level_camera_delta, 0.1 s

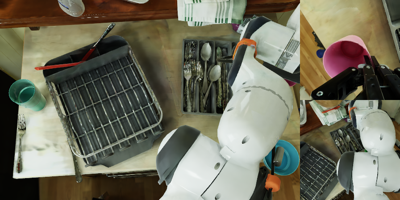R 432 893 384, 13 99 -7, -89 14 44, 4. Camera 1022, 0 95 30, 100 0 0

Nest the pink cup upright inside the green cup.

R502500504500499500497
